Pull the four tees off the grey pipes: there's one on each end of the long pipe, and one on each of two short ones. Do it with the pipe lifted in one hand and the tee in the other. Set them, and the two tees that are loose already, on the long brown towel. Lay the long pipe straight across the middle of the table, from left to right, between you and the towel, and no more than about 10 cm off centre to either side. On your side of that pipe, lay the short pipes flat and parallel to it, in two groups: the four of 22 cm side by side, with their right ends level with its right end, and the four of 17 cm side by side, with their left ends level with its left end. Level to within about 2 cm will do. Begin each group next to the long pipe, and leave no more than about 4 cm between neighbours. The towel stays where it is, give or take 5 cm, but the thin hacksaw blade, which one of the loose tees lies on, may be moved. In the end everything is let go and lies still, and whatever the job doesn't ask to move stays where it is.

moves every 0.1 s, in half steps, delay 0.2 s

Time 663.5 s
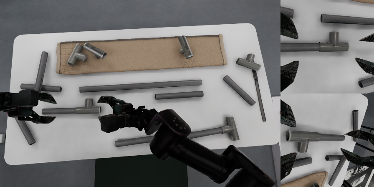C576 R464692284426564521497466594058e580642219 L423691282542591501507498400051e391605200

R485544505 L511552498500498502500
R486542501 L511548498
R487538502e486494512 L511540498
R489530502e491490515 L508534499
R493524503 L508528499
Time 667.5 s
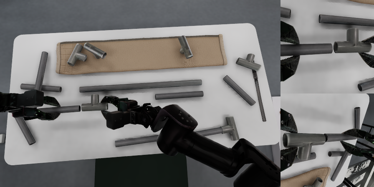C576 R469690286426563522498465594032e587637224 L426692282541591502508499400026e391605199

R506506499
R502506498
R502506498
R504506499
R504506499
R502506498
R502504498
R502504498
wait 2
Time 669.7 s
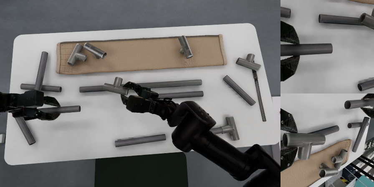C576 R490691305435563543526465590032e594638220 L426692282541591502509498400026e391605199

R556502551500524500490 L548500517506502499490
R555500553500524500490 L550502515504502501490
R552498550500522502490 L554502518504500501490
R554498551502522502490 L557500521506500499490
R556500551502524500490 L556500518506502501490
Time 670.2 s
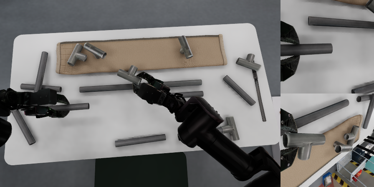C576 R505691318446562556546465582032e594638218 L437693286541591505509502400026e393609202

R554500551500524500490 L556500518506502501490
R552498550500524502490 L557500521506502499490
R553498553502524502490 L556502518506502499490
R553498553502524500490 L556502518
R554500549500524500490 L556504518504500501490
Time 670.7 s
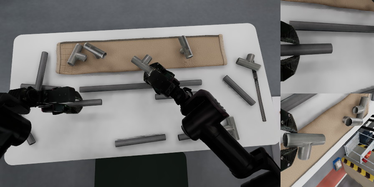C576 R518691330457561566560465572032e593639219 L448693290540591509508507401026e397613205

R554496551500522502490 L555504520506500501490
R553496553502522502490 L552512516506502501490
R553498553502524500490 L544518514
R531498532502514500490 L527512509502500500490
R527502527500512500490 L515514507
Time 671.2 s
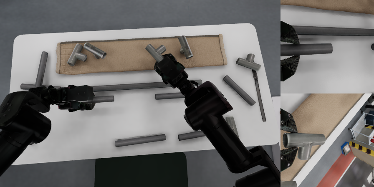C576 R532692343472561574575465557032e588639221 L462697294539591513508511401026e402618209

R531508530500514500490 L511516506504500501490
R529508530502514500490 L512520502
R517512519502508500490 L508520501
R510518512 L506518501
R508516510500504500490 L504514501
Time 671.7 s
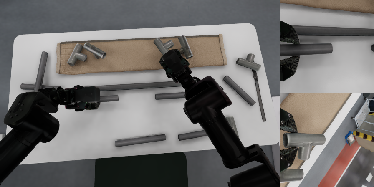C576 R538695348480561577579465549032e585638223 L464700295539591515508513401026e404620210

R507514507e504492509 L504512501
R501506506e510490510 L504508501
R505506505 L504508501
R500508502 L504510501
R500514502 L502512500
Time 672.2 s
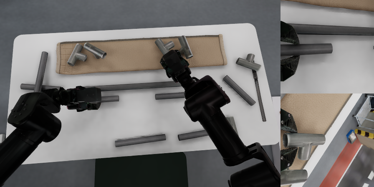C576 R540698350481561577580465548032e585637225 L464703295539591515508513401026e406622211

R500512502 L502512500
R500506500500500500521 L502506500500500500514
R500498502502500500521 L504502501500500500513
R498498502502500500518 L504500501500502500512
R500500500500500500508 L504500501500502500505
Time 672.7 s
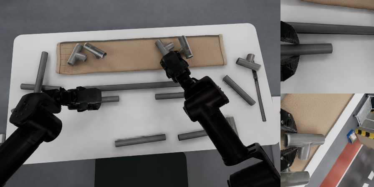C576 R540700350481561577580465548044e584637225 L464705295539591515508512401033e406622211

hold
hold
hold
hold
hold
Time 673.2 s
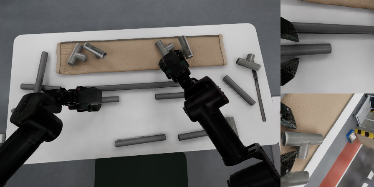C576 R540700350481561577580465548051e585637224 L465705295539591514508512401038e406622211

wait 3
R500488498 L498490500
R501478494 L498482500
R505462487 L492468501
R508454481 L488460500
R525454474500500502500 L477458494502502500500
R540458469497498506500 L470460488500508502500
R560478464493498505500 L458468484499514504515
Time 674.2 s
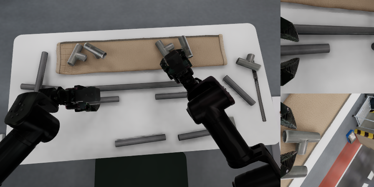C576 R541692347480561577580465548051e589637223 L464699294539591514507512401038e404620210

R563486467493498503500 L454472483499518506515
R565498467493498503500 L445482480499518506512
R565502467495498505500 L441488479499516506505
R567504466495498505500 L438496474497516507500
R567504466493496503500 L442498475499518506500
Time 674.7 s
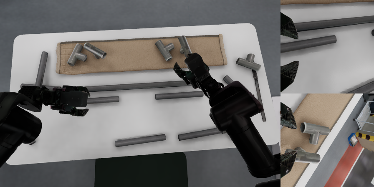C576 R556688337475564573580472552051e604635215 L452692289537593506490511401052e398613207

R567504468493496503500 L442500475499518506500
R567502470493498503500 L438500472499518508500
R567504468493498503500 L440500473499518508500
R567502468495498503500 L440500473499516506500
R569504466493498503500 L440500473499516506500
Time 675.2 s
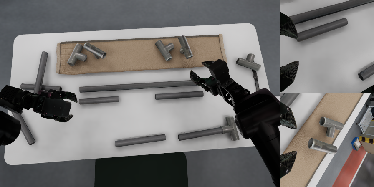C576 R571689330471567568579477556051e616632208 L440691283533594500474509404052e394609203

R567506466493498503500 L440500473499518508500
R567504468493498503500 L442500475499518506500
R569506466493498503500 L442498475499518506500
R571506466493498503500 L438498474501518508500
R571506466491498502500 L442496475501518506500
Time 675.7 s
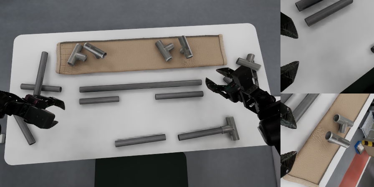C576 R586689322466570563578483560051e626626201 L427691276527596493457506410052e391605200

R571506466491498502500 L442496475501516506500
R571506468493498503500 L442498475501516506500
R571508466493498503500 L442498475501518506500
R572508465491498502500 L442498475501518506500
R573506467492498501500 L442498475501518506500
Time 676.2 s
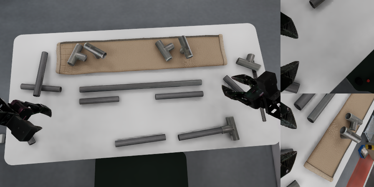C576 R604690313461572557576490564051e633618194 L411691268520597490440504420052e389602198

R573506469494498501500 L441496477503518507500
R569506468493498503500 L445494478503516507500
R563506469493500503500 L451494481503514505500
R546504480496500501500 L468496488502510502500
R538504483496500499500 L473496491502506502500
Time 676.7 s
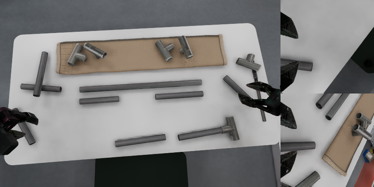C576 R618690305458575552574496567051e637613192 L399691262513598488428501431052e388600197

R534504484496498499500 L475496493502506502500
R531502485 L475496491502506502500
R527502489498500502500 L481498494502506502500
R516502493 L488496498
R515502495 L490496498
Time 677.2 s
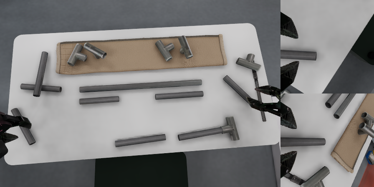C576 R626691301457576549573498568051e639611191 L393691259510599488423500436052e388599196

R513500494 L490496498502502500500
R518502493498500500500 L487498495502504500500
R518502491 L487498495502504500500
R518500493498500500500 L485498495500504502500
R513502494 L489496496
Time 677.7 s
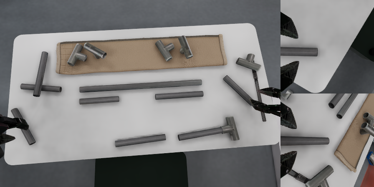C576 R630691300456576548573499568051e639610191 L391691258509599488421500439052e388598196

R509502498 L496498501
hold
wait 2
R498518502 L502516502
R495534505 L502534500502500500500
R488546508 L503548496
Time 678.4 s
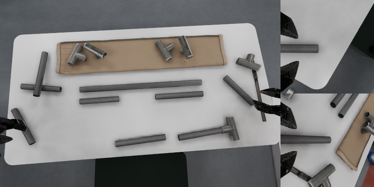C576 R632692299456577547573500568051e638611191 L389691258508599488420499440052e388599197

R488546510 L501550494
R488540510 L503546496
R490534508 L503540496
R493528507 L503532496
R495524505 L503526496
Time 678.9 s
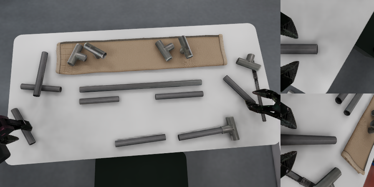C576 R629702301456577547573500568051e634617194 L389701258508599489420500440052e390603198

R497514504498500502460 L502516498502500500460
R498504502498500502460 L502506498502500500460
R500498502500500500460 L498500498500500500460
R500500500500500500475 L496500497500500500473
R500500502500500500474 L498500500500500500475
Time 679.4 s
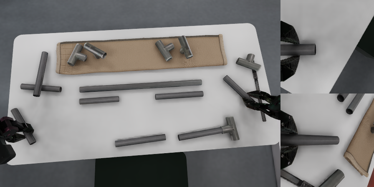C576 R628706302456577546573501568027e632619197 L390706258508599490420500440026e391605199

R500500502500500500474 L500500500500500500475
L498500500500498500475
R500482500 L498480500
R500462500 L498462500
R502442502 L496446501
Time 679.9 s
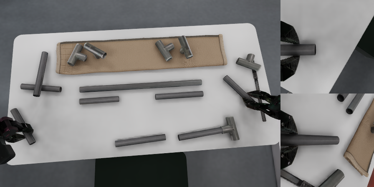C576 R628705301456577546573502568027e633618196 L390705257508599489420500440026e390604198

R500434502 L498438500
R500460502 L498460502
R500486502 L498488502
hold
hold
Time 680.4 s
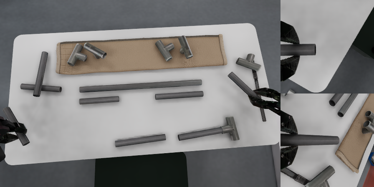C576 R629695302456577546573501568027e637613194 L389694257508599490420500440026e388600195

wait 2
L519500506500494500490
L539500511500488500490
L557500513498484500490
L563500514498480500490
L570500515500480500490
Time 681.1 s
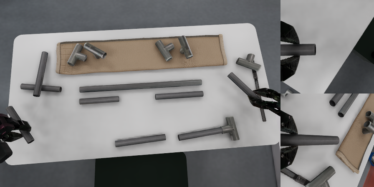C576 R628695302456577546573501568027e637613194 L396694260509599490426500433026e387600194

L569500513500480500490
L570500515500480498490
L568500517500480500490
L572500517500480500490
L576500516500480498490
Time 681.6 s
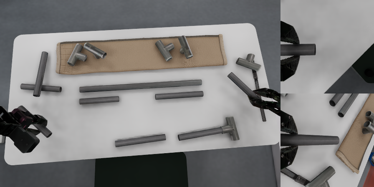C576 R628695302456577546573501568027e637613194 L412694265510599492441499419026e388601193

R478498496500498500490 L574500516500480498490
R459498492500494500490 L574498518498480498490
R439500487500488500490 L574498520500480498490
R434500484500488500490 L575498522500480498490
R428500483500488500490 L576498520500480498490
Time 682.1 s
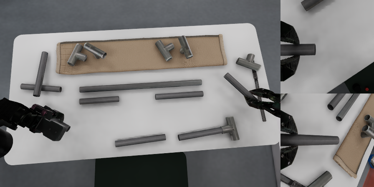C576 R621694301454577545571501571027e637613192 L429695269511599494458499409026e391608196

R428502481500488500490 L576498520500480498490
R426502482500488500490 L574498518500480498490
R426504480498488500490 L576498520500480498490
R426502482500486500490 L576498520500480498490
R428500483500486500490 L576498520500480498490
